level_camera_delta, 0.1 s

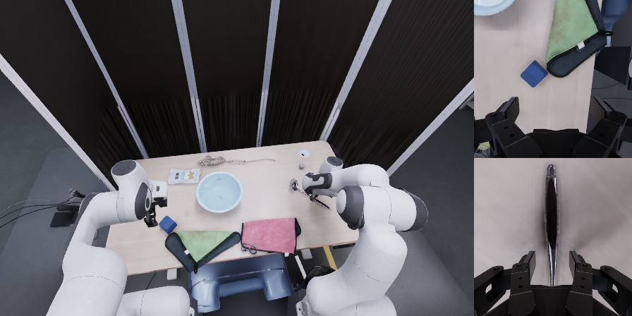R 441 1110 606, 0 100 0, -63 0 -78, 42. L -335 845 379, -1 100 0, 18 0 -98, 85. Camera 1149, 0 78 62, 100 0 0

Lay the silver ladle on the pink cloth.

R504519499500498500501
